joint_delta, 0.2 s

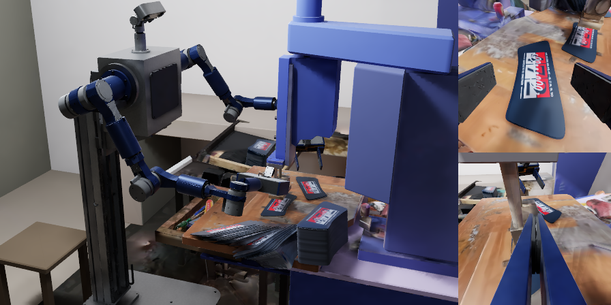R joints -65 94 99 -63 64 86 -91, 527 -31 119, 15 94 -32, 99 -16 -1, 0. L joints -114 -66 107 -76 -80 65 67, 573 281 71, 35 -77 -52, -91 -41 -1, 86. Camera 949 -1676 846, -32 88 -34, 94 34 0

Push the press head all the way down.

R501514493490493490514500 L497497505503504501496501
